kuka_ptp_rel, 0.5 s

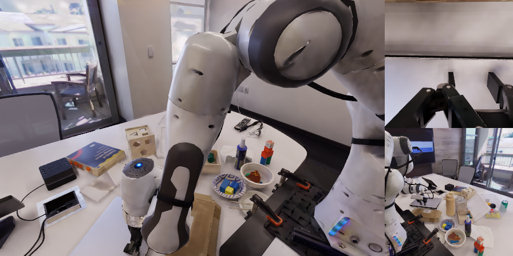R joints 51 54 -4 -115 6 174 9, 412 410 42, 11 5 -99, -54 84 -2, 46. Camera 44 530 667, 65 -60 -48, -67 -74 1

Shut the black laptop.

PTP_REL {A1 -0.23, A2 0.41, A3 0.21, A4 0.17, A5 -0.07, A6 0.26, A7 -0.13}
GRIP(45.7)
